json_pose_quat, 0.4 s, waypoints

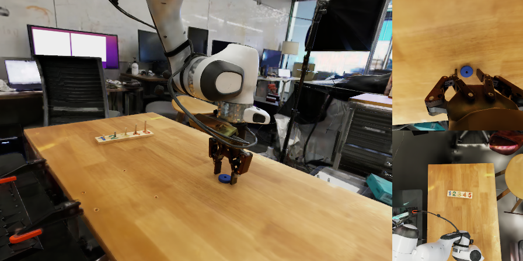R 595 -160 13, 0 0 -100, 8 100 0, 61. Camera 126 -507 334, 66 68 -32, 73 -68 8
{"arm": {"position": [0.595, -0.160, 0.013], "rotation": [0.001, -0.042, -0.999, -0.001], "gripper": 0.061}}

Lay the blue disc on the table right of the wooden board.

{"arm": {"position": [0.593, -0.161, 0.014], "rotation": [0.001, -0.042, -0.999, 0.003], "gripper": 0.060}}
